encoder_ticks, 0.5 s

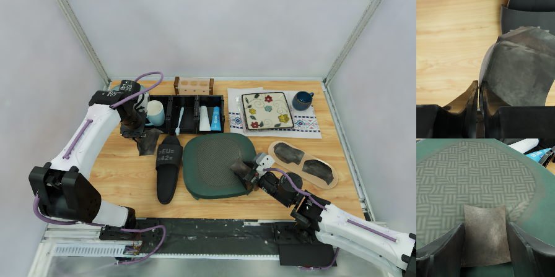R joints 51 37 6 23 4 -3, 190 -89 140, 67 73 -16, 74 -66 7, 45. L joints -8 84 78 -65 -5 -2, 284 277 179, 30 4 -95, -7 -100 -6, 6. Camera -112 13 856, 51 2 -86, 2 -100 -1
2632,2474,2119,2305,2093,2009,45,1959,3009,2934,1304,1997,2021,6

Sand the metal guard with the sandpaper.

2632,2474,2119,2306,2093,2008,64,1959,3009,2934,1299,1996,2021,0
